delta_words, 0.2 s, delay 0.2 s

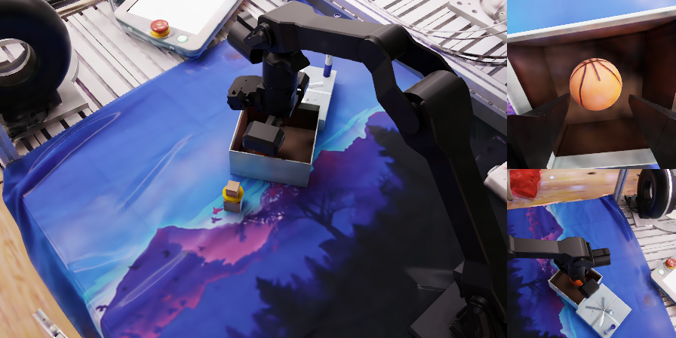R 51 663 575, 1 100 0, 36 0 93, 72. Camera 711, 1 80 60, 100 -1 0

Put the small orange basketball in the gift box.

R up 25 tipaway 0 open 1
